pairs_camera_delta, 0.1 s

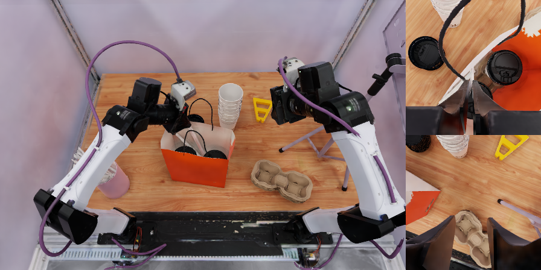R 227 -68 744, -25 -21 95, 93 -33 18, 37. L -48 -39 803, 72 -7 69, 57 64 -52, 4. Camera 945, -2 -52 -85

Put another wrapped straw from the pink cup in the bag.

R: rotation rx=-0.1 ry=+0.0 rz=+0.0 grip=-1 | L: position x=-3 y=+9 z=+11 rotation rx=+0.1 ry=+0.9 rz=-0.5 grip=-3
